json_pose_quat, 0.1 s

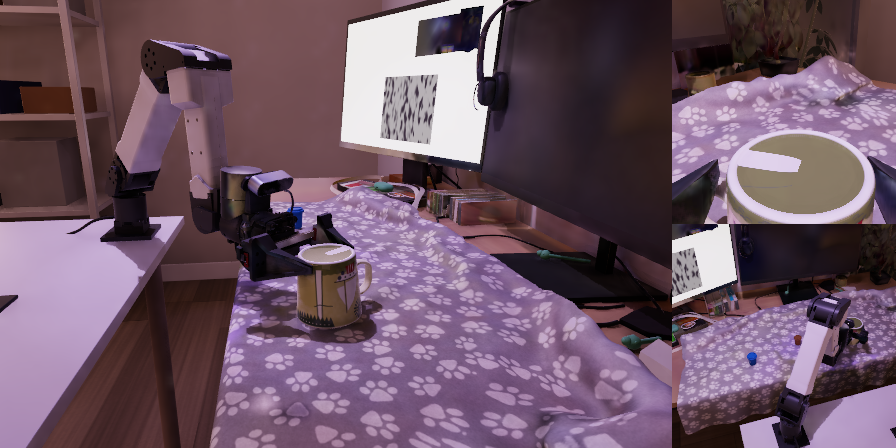R 350 -379 87, 68 -73 -7, -73 -68 -1, 86. Camera 279 -948 295, 14 95 -27, 99 -14 0
{"arm": {"position": [0.350, -0.379, 0.087], "rotation": [0.269, 0.671, -0.294, 0.625], "gripper": 0.086}}

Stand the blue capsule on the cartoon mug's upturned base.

{"arm": {"position": [0.344, -0.374, 0.093], "rotation": [0.270, 0.672, -0.297, 0.623], "gripper": 0.088}}
